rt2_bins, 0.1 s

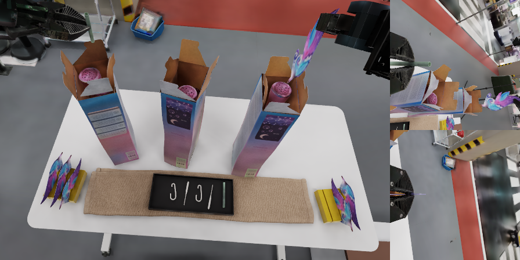R 551 -253 638, 82 -4 -57, -14 -98 -12, 1. L 620 213 558, 32 -84 -43, -94 -23 -25, 7. Camera 156 2 937, 50 -5 -86, -1 -100 5

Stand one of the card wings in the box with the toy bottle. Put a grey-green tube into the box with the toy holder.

0 129 129 127 126 128 129 255 129 129 127 127 129 130 255
